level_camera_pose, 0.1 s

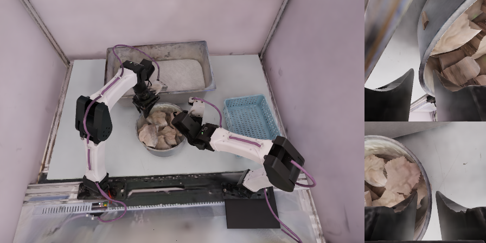R 32 836 421, -7 61 79, 99 15 -3, 31. L -168 853 487, 17 98 -8, 70 -18 -69, 31. Camera 966, 1 89 46, 100 -1 0
R508709355493561579599515497031 L458713372517598492570482431031

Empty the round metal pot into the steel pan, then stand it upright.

R508713356491561578599516499030 L458714372518598495572483432030
